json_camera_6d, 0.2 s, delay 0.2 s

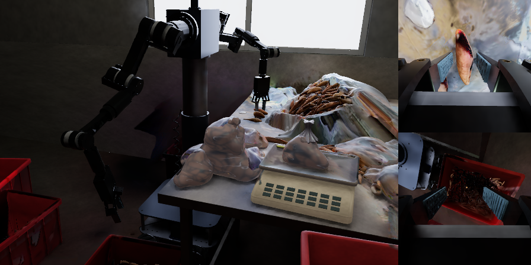R -313 319 1372, 21 84 51, 4 51 -86, 68. L 379 -143 2177, 0 94 34, 87 -16 46, 44. Base. Camera 641, 0 -94 -34
{"right": {"position": [-0.313, 0.319, 1.372], "rotation": [0.977, -0.201, -0.069, 0.045, 0.512, -0.858], "gripper": 0.068}, "left": {"position": [0.379, -0.143, 2.177], "rotation": [-0.487, -0.300, 0.820, 0.873, -0.164, 0.459], "gripper": 0.044}, "base": [0.000, 0.000, 0.000]}

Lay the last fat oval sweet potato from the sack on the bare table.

{"right": {"position": [-0.313, 0.319, 1.372], "rotation": [0.977, -0.201, -0.068, 0.045, 0.512, -0.858], "gripper": 0.070}, "left": {"position": [0.378, -0.145, 2.175], "rotation": [-0.486, -0.300, 0.821, 0.874, -0.162, 0.458], "gripper": 0.048}, "base": [0.000, 0.000, 0.000]}
